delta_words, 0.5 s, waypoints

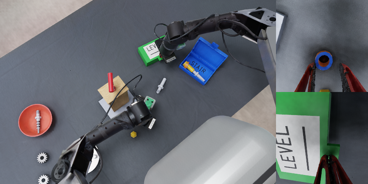R 103 859 416, -13 99 10, 46 15 -87, 0. L 15 892 130, 5 100 7, 88 -1 -47, 35. Camera 919, 0 96 28, 100 0 0

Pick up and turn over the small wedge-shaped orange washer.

R left 48 up 21 near 144 tipnear 3 ccw 22 tipright 3 open 38 L left 48 up 23 near 93 tipaway 1 cw 7 tipright 3 open 1
